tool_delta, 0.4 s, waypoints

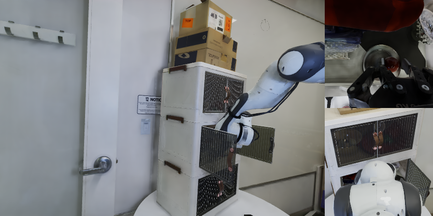R 380 320 976, -13 84 52, 74 -27 62, 46. Camera 628, 0 4 100, 100 -5 0

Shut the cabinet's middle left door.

R505500480488499472500
